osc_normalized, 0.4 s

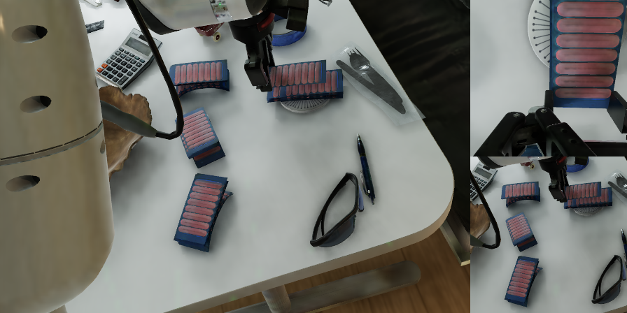R 619 17 54, 0 -1 -100, -100 -6 0, 56. Camera -17 -219 717, 54 31 -78, 18 -95 -25

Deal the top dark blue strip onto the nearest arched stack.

[0.003, 0.001, 0.001, 0.000, 0.000, 0.000, -0.01]
